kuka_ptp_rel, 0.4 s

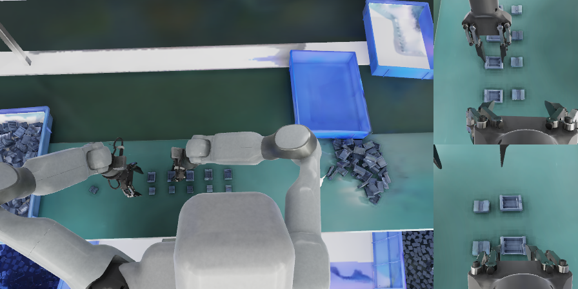R joints 23 78 -90 82 73 -32 -16, 431 155 19, 0 42 -91, 100 0 0, 43. L joints 112 40 -41 -107 -51 5 32, 371 264 100, 0 -34 -94, -100 0 0, 89. Camera -16 -14 1302, 41 -2 -91, -3 -100 0

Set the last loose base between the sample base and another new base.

R: PTP_REL {A1 1.58, A2 1.01, A3 -2.62, A4 -0.13, A5 2.61, A6 2.27, A7 0.55}
R: GRIP(0.0)
L: GRIP(89.3)
